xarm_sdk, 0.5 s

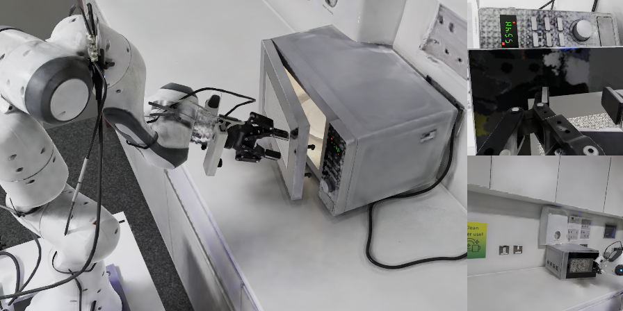R 519 65 148, 85 -46 -26, -24 10 -97, 60. Camera 1 -807 1080, 30 66 -69, 91 -41 0
arm.set_servo_cartesian([519.0, 64.9, 147.7, -105.0, -1.4, -118.2])
arm.set_gripper_position(585)

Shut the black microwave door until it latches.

arm.set_servo_cartesian([580.3, 58.8, 136.4, -106.0, -0.2, -114.6])
arm.set_gripper_position(588)
